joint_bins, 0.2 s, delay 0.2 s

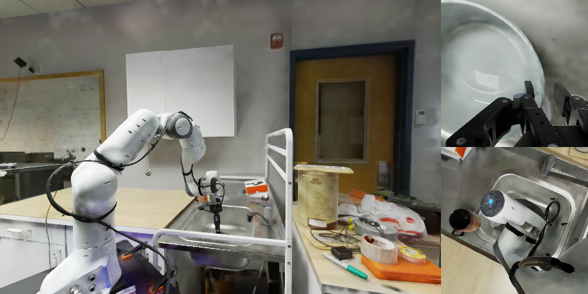R joints -6 40 7 -114 -30 146 72, 568 -16 -95, -7 -21 -98, 72 67 -19, 30. Camera -138 -680 428, 74 67 -4, 67 -74 -1

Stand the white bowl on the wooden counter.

128 128 128 128 128 128 128 1
